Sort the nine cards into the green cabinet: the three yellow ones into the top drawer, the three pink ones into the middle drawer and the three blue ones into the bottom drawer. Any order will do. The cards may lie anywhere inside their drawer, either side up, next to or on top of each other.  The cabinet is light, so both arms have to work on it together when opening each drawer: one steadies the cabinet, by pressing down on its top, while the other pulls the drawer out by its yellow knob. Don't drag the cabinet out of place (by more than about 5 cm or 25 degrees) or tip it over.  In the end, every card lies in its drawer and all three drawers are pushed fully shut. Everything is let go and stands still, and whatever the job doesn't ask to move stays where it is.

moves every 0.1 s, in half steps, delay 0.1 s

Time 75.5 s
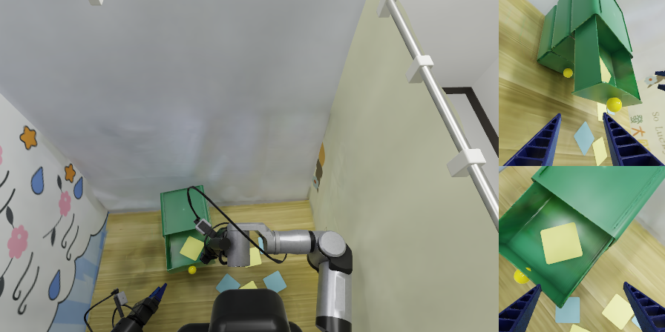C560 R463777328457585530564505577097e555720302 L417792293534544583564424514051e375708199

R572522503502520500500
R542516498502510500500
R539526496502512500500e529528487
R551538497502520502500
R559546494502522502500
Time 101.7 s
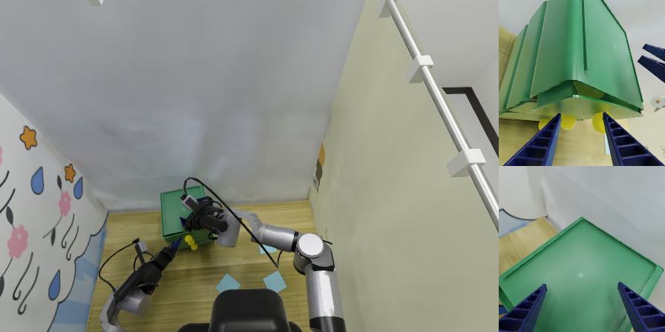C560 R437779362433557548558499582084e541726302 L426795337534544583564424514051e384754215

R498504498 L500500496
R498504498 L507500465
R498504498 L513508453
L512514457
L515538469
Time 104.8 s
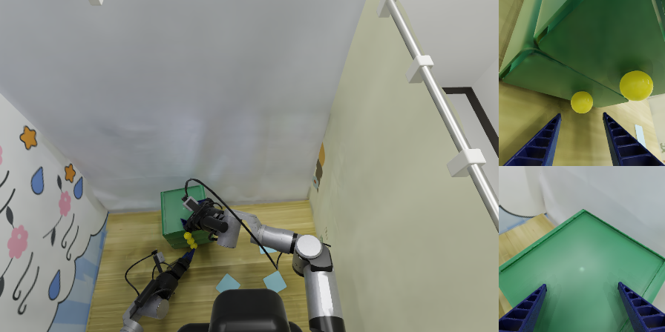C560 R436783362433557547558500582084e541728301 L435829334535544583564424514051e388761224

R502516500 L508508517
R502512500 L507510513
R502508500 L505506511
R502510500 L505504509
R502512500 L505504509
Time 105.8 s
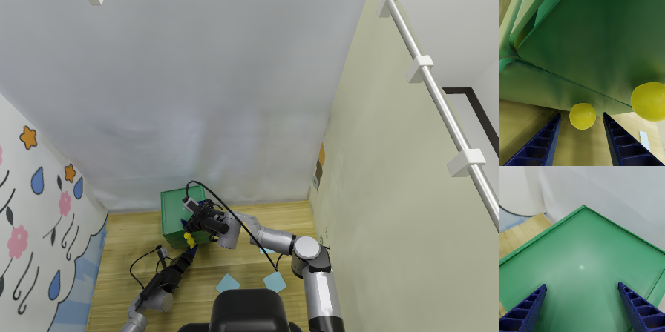C560 R436786363432556547558500582084e540730301 L437832339535545582564425513045e390764230

R506510499 L500500500500500500479
R506510499 L502502500500500500488
R506510499 L502502500500500500488
R506510499 L502502500500500500488
R504510498
R504510498
R504510498
R504510498
R504510498
R506510499
R506510499
R506510499
R506510499 L504502478
R506510499 L508502459
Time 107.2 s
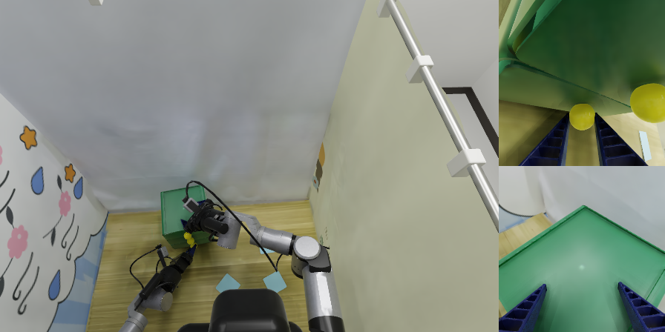C560 R436786363432556547558500582084e540730301 L437832339535544582564425513030e390764229

R506510499 L512502441
R506510499 L513502431
R506510499 L508502455
R506510499 L510502455
R506510499 L512502439
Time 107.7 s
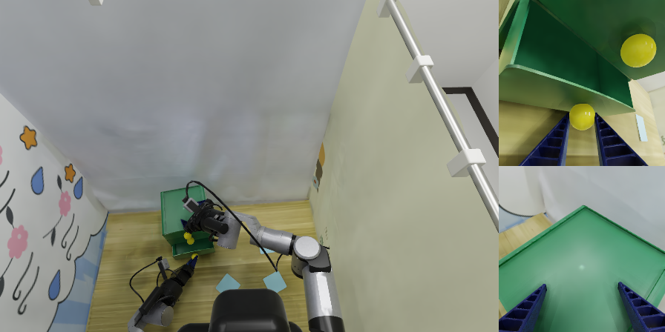C560 R436786363432556547558500582085e540730301 L439832326535544582564425513030e392763218

R506510499 L510502455
R506510499 L508502463
R506510499 L510502457
R506510499 L510502457
R506510499 L506502474
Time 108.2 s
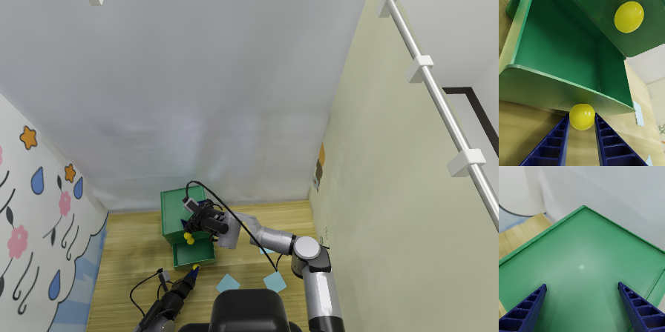C560 R436786363432556547558500582085e540730301 L441832315535544583564425513030e393760210

R506510499 L506502478
R506510499 L506502476
R506510499 L506502476
R506510499 L506502480
R506510499 L506502482
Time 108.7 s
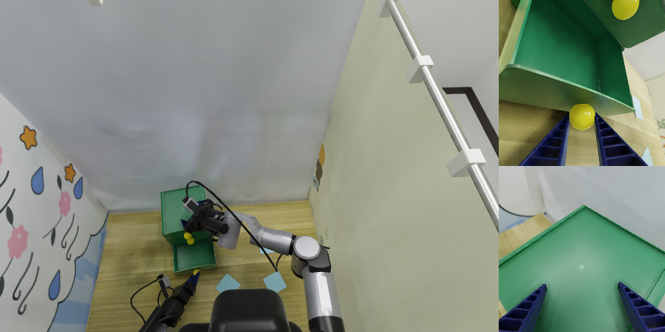C560 R436786363432556547558500582085e540730301 L442832310535544583564425513030e393759206

R506510499 L506502484
R506510499 L506502484
R506510499 L506502484
R506510499 L506502484
R506510499 L503502488498500500523
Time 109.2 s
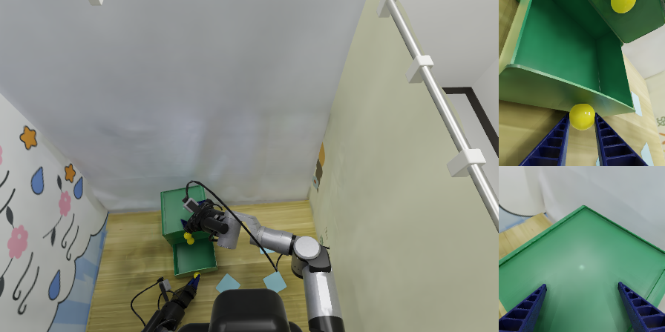C560 R436786363432556547558500582085e540730301 L443832307535544583564425513030e393758204

R506510499 L503502492498500500523
R506510499 L502500498500500500515
R506510499
R506510499
R506510499
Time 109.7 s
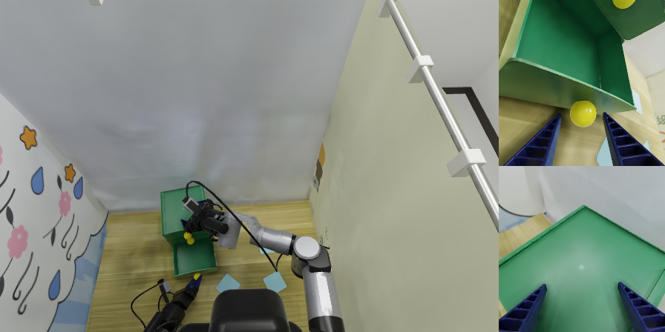C560 R436786363432556547558500582085e540730301 L443832306535545582564425514051e393757203

R506510499
R506510499
R506510499
R506510499
R506510499
R506510499
R506510499
R506510499
R506510499
R506490499 L504500480
R506470499 L508500461
R511458489 L501504450
R514450481500502500500 L494502453
R529462465498504496500 L479500466
R536470455496506496500 L466498475
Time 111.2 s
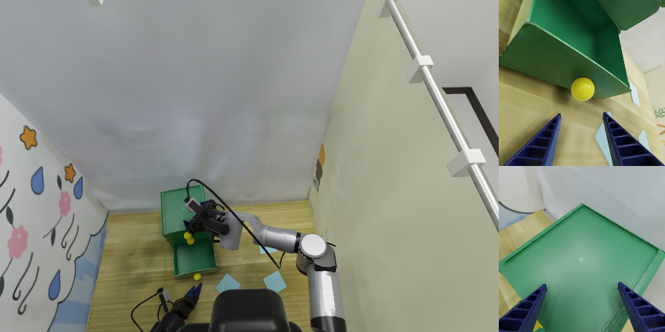C560 R441781359436560548560500580085e545727302 L443832297535544583564424513051e391753200

R537478451496506496500 L462498482
R539488449497506494500 L459502486
R541494448495506493500 L457500492
R541496446494506495500 L456498496
R523494466e520510496 L472500495
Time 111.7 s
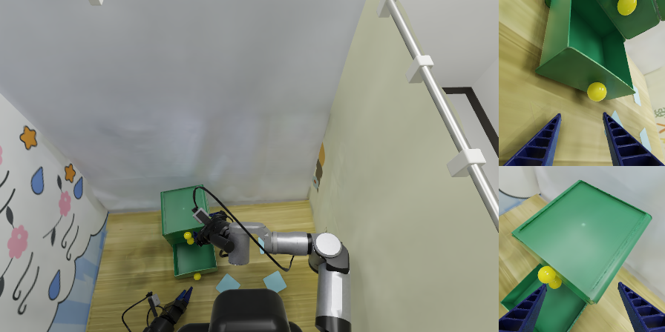C560 R453779346444567549565500576085e554724302 L433830294535544583564424514051e384746203

R517508465496500496512e513516495 L472500497
R524520454493502493512 L462498498
R527526446493502493507 L454498500
R517516467 L472502497
R513524469496500496500 L476502498
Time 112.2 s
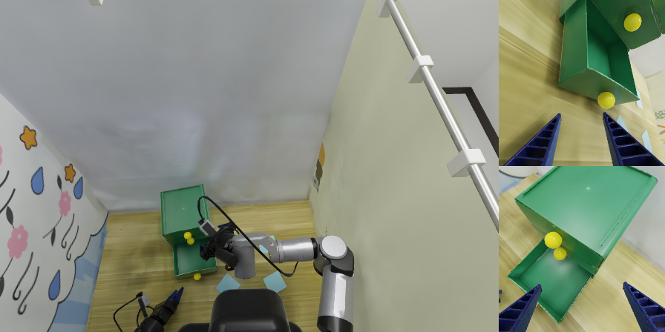C560 R459784335449572546567500574096e558727300 L425829294535544583564424514051e378742207

R516536461493502493500 L470500497
R519548452491500491500 L464498499
R507526469 L478500498
R505530470496498496500 L484502498
R505544464494498495500 L484500498
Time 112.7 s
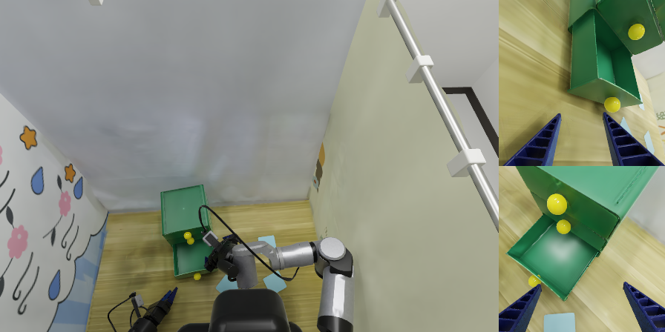C560 R464793326454578543567499574097e558731299 L419829294535544582564424514051e376739210

R508556455493498493500e495540487 L480500500
R505532472494498495500e495528489 L486500499
R501532472494498495500 L492502499
R503544468494498495500 L496502498
R506558458493498493500 L496502498
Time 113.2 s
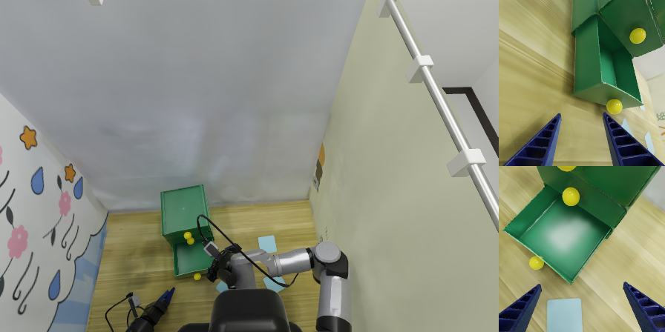C560 R466805317458583537566500575097e557737297 L417828294535544582564424513051e375738211

R502536478496500496500
R502536478496498496500 L496502498
R505548472495498493500
R506558460493498493500
R500534478e493526485
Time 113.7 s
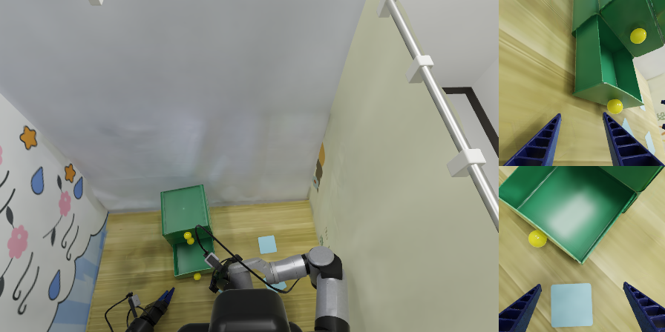C560 R468818309463587532565499576097e554743295 L416829294535545582564425514051e375738211

R500530482496500498500e493524485
R500532484496500496500
R502532482496498496500
R501526486
R499518492498500500500
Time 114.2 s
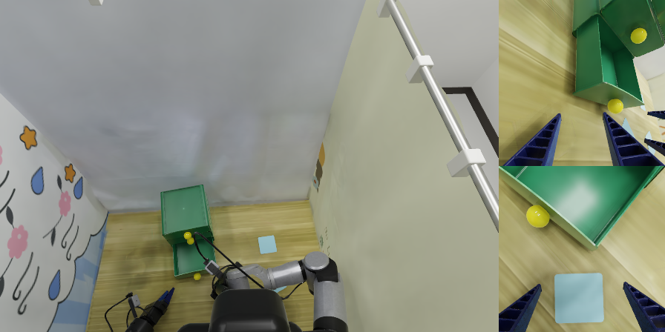C560 R469827303466590529564499577097e552749292 L416829294535545582564425514051e375737211

R499516494
R496512498
R498512498
R496510500500500500500
R496510502
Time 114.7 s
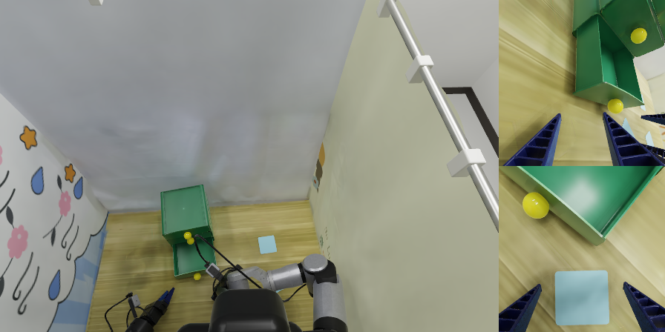C560 R469832302467590528564500577097e552751290 L416829294535545582564425514051e375737211

R496508502
R498508500
R496506500
R496502502
R496498504
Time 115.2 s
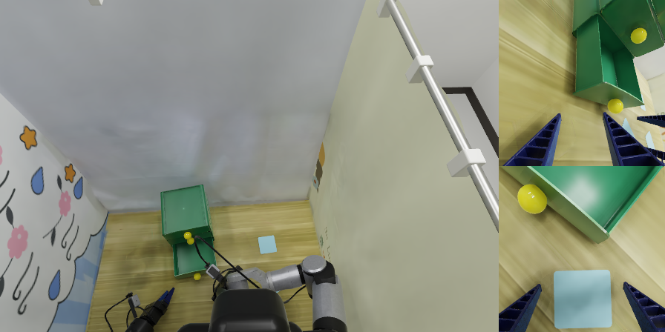C560 R469834301468591527564500577097e551752289 L416829294535545582564425514051e375737211

R496496504
R496496504
R496496504
R496496502
R498498502
R498498502
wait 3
R500510500
R500518500
R504524498
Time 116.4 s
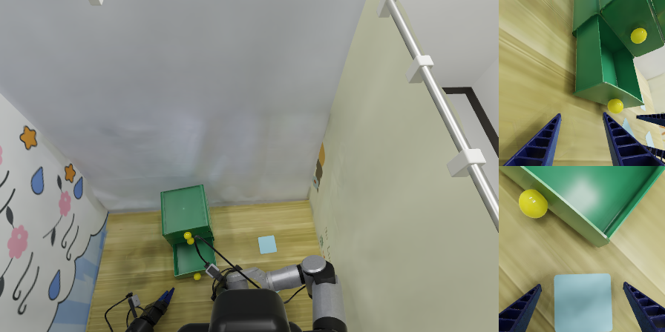C560 R468835302467590528564500577097e551752289 L416829294535545582564425514051e375737211

R504522496
R502514496
R502514496
R502514498
R504516496
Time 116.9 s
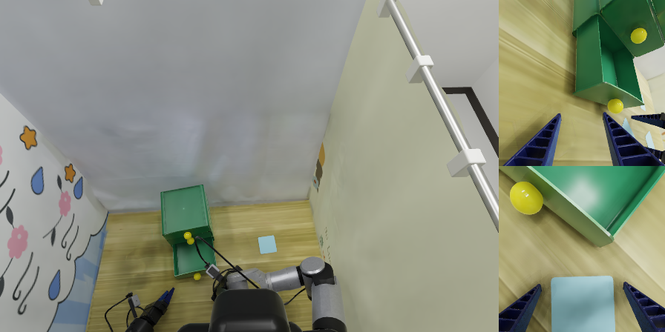C560 R468838302467590528564500577097e551753288 L416829294535545582564425514051e375737211

R502516496
R504514496
R504510496498498498466
R502506496498498498466
R502504498500500498479
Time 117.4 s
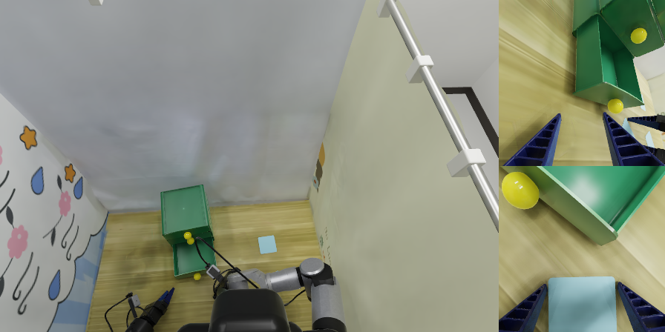C560 R469840302467590527564500577080e551754288 L416829294535545582564425514051e375737211

R502504498500500500486
R504504498500500500486
R504504498500500498486
R504504498
R504504498
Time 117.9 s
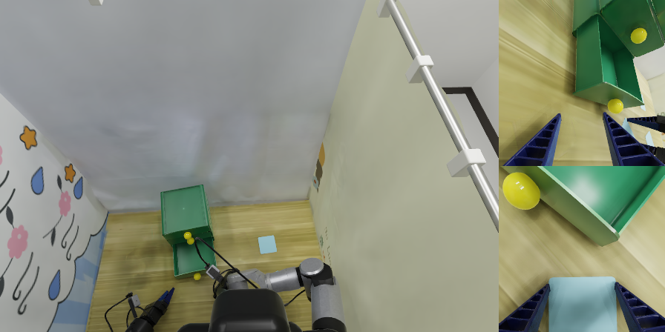C560 R468840302467590527564500577077e550754288 L416829294535545582564425514051e375737211

R504504498
R504504498
R504480498500500500506
R504456498
R489422511507502509500
R480402518514504517500
R475408526520504524500
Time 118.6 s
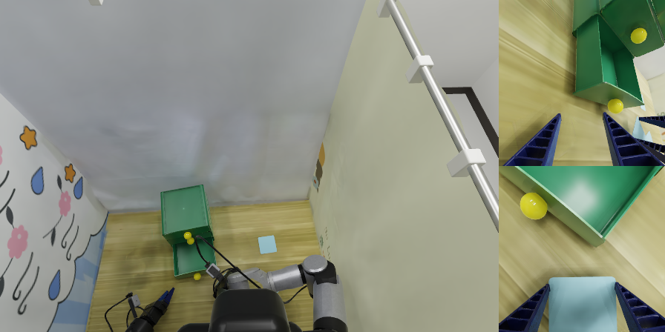C560 R468830303465588531565499576077e553751289 L416829294535545582564425514051e375737211

R471422529522504526500e531508487
R465440533520504524500e520518482
R458452536518504524500
R454460542518504524500
R452468542516504522500
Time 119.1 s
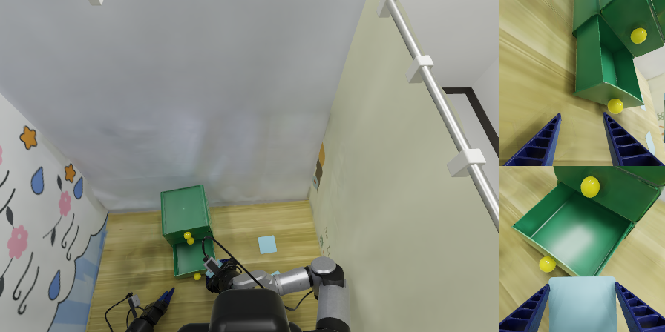C560 R459812312448571548568499574077e557752288 L416829294535545582564425514051e375737211

R469484527509504513500
R467486531509504511500
R454482542515504515500
R469488529511502511500
R473496528509502509500
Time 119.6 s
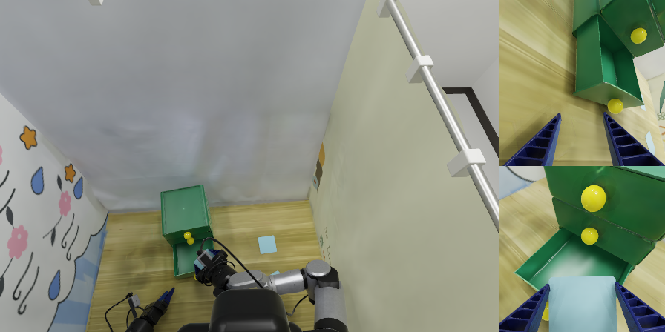C560 R449807322441557557570500572077e553756286 L416829294535545582564425514051e375737211

R458492540513504515500
R458504538511504513500e472528475
R469518533509504511500
R482536518505502507500
R493550507
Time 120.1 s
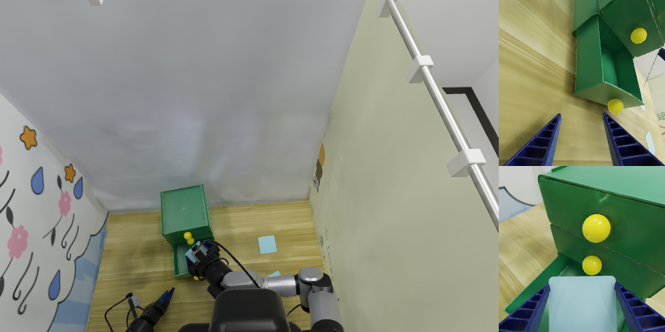C560 R440808330437544564571500570077e548761281 L416829294535545582564425514051e375737211

R496550502
R498544502
R498528500
R498524500
R496524500
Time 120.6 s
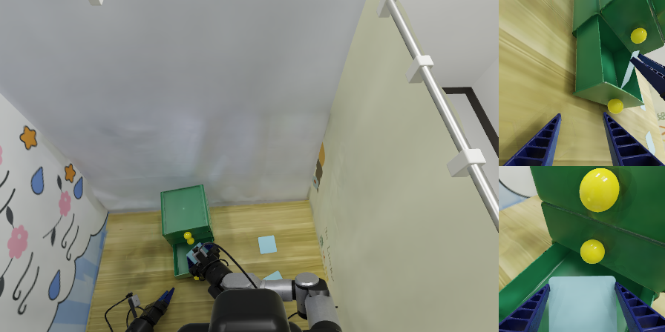C560 R439818331437544564571500570077e545764277 L416829294535545582564425514051e375737211

R500524498
R498520498
R496516498
R498514498
R498512498
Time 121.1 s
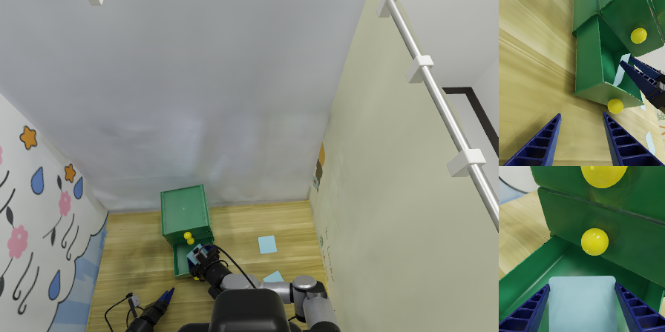C560 R439823331437544564571500570077e543766276 L416829294535545582564425514051e375737211

R498512498
R498512498e494496503
R498512500e491496505
R496504502
R496500500500500500514
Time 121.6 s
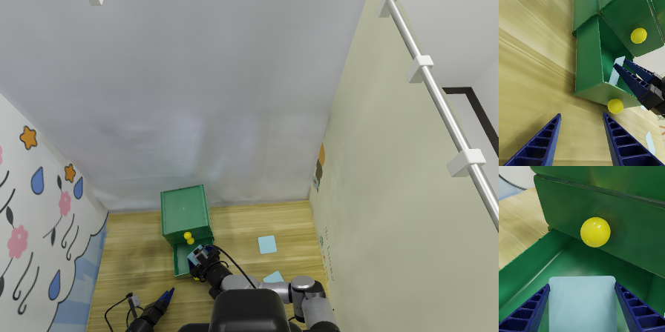C560 R439826331437545564571500570077e542766276 L416829294535545582564425514051e375737211

R496498500500500500509
hold
hold
hold
hold
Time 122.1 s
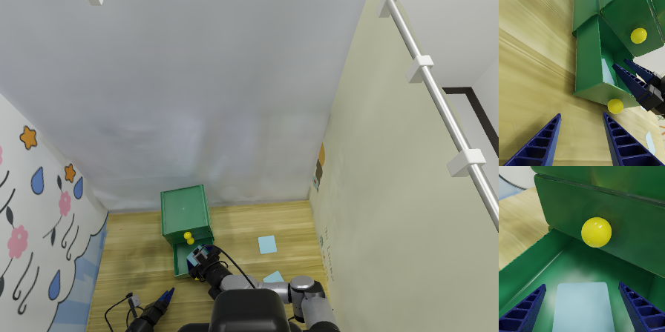C560 R439826331437545564571500570086e542765276 L416829294535545582564425514051e375737211

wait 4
R502476498
R504450496
R504424496
R504414498
R510430501500502502500
R518452504498502500500
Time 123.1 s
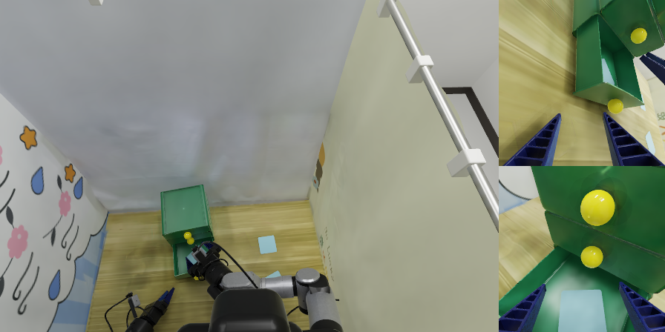C560 R440812330438546564572500570086e547761281 L416829294535545582564425514051e375737211

R543480510494508495500
R563492518491514491500
R555500513491514491500
R551500515491514493511e522500496
R561510514489514493511e527500495
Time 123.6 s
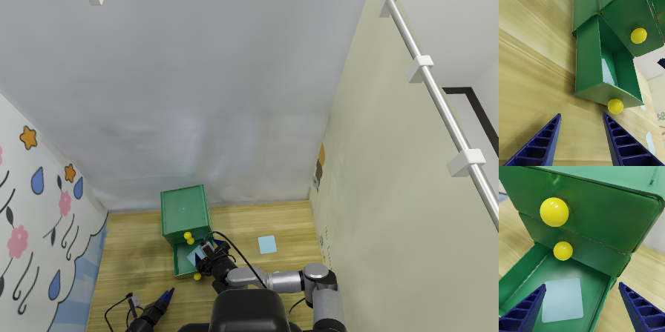C560 R452809333447554566578500563088e552758284 L416829294535545582564425514051e375737211

R571514519487518493506
R547508513490512495500
R545508512492510495500
R559516516489514493500
R570518521487516493500
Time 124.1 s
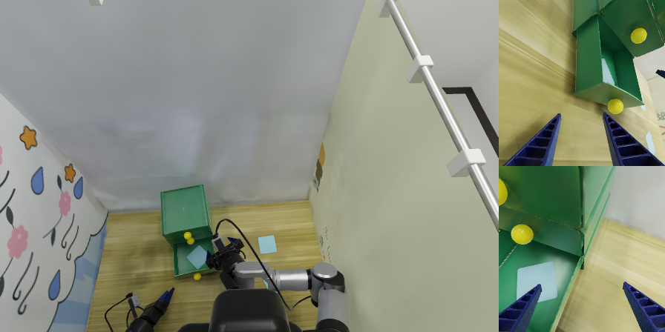C560 R467813336460564565585500553096e558757284 L416829294535545582564425514051e375737211

R545508512492510495500
R545508514492512495500e515504491
R557516513486514495500e519504490
R573522519484518494500
R551514515490512495500
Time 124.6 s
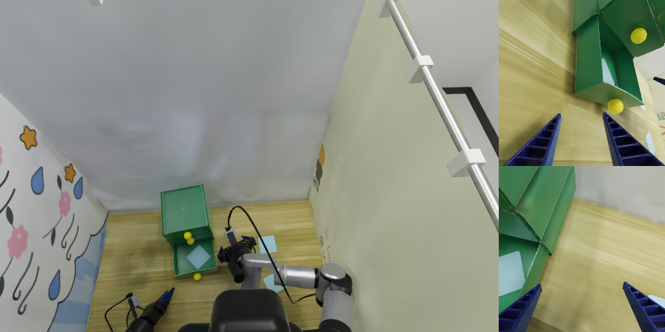C560 R481817339471573562591500542096e563755284 L416829294535545582564425514051e375737211

R547514513490512495500
R561520516486516495500
R574520523486518495500
R549512517492512497500
R547512515492512497500
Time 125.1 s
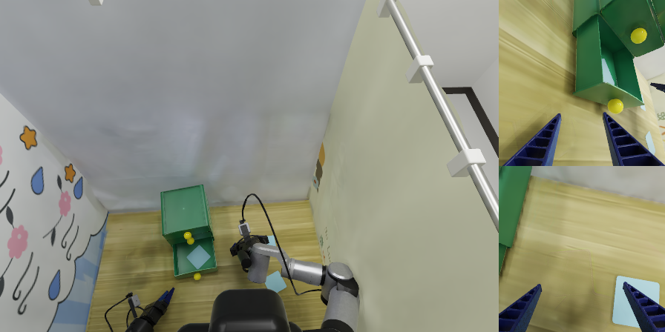C560 R496822343482581556595500531096e567753284 L416829294535545582564425514051e375737211

R559520514486514497500
R572522521486516495500
R549512517492512497500e509502495
R539512516492510499500e505504492
R539518510490510499500
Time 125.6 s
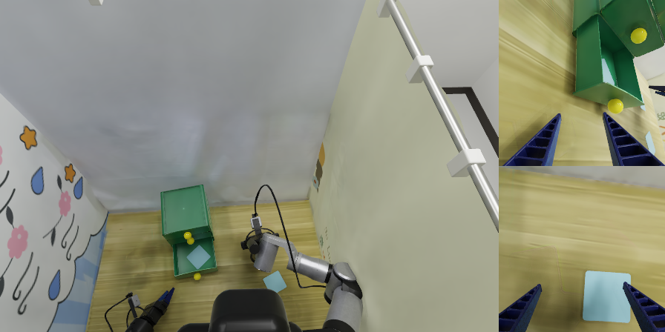C560 R509826346490587549598500521096e570752283 L416829294535545582564425514051e375737211

R539516510492510499500
R533512507494508499500
R527510507494508499500
R520514506496506500500
R513512507
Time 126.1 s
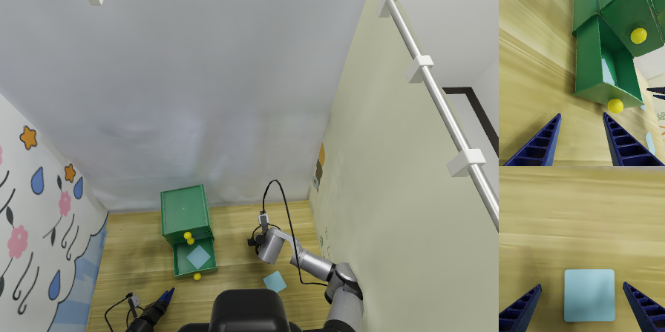C560 R516830347494590543599500514096e571752283 L416829294535545582564425514051e375737211

R506510503
R506512499
R506514499498502500500
R506514501
R504512500
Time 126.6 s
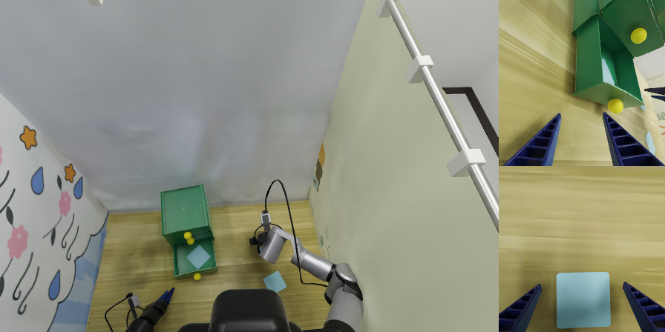C560 R518833348495590543599500513096e571752283 L416829294535545582564425514051e375737211

R504508498
R502504498
hold
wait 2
R500514498
R500522498
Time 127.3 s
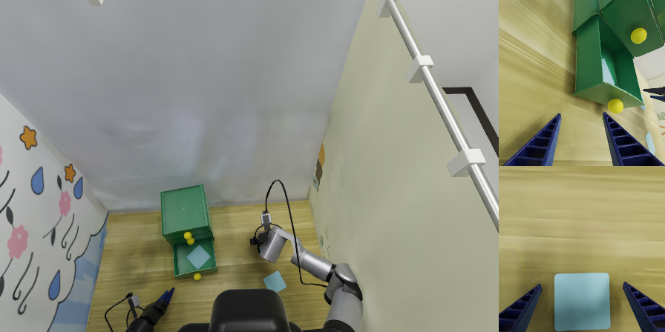C560 R519834349495590543599500512096e571752283 L416829294535545582564425514051e375737211

R501524494
R500518498
R500512498
R500510498
R500512498
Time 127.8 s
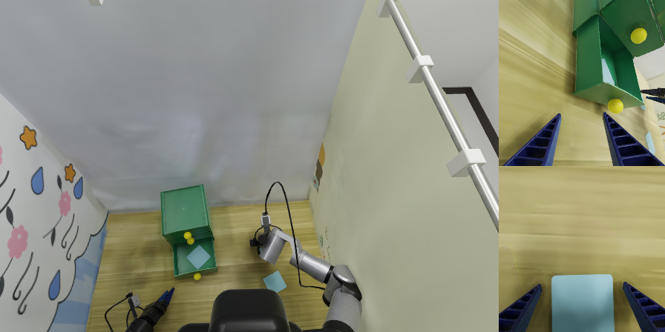C560 R518838348495590543599500512096e570754282 L416829294535545582564425514051e375737211

R500514498
R500514498
R500512498
R500506498498500500466
R502504498498500500466
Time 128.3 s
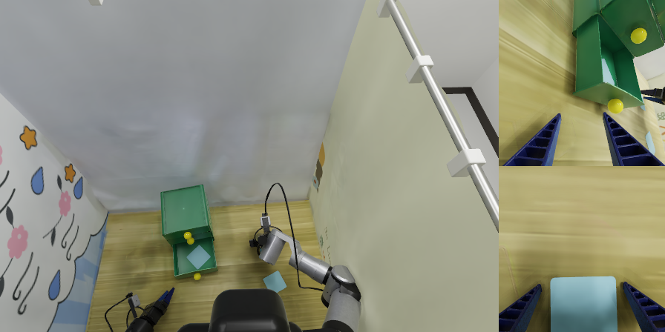C560 R518840348494590543599500513090e569755282 L416829294535545582564425514051e375737211

R504504496498502500479
R502504496498500500488
R502504496498500500488
R502504496500502500488
R502504496
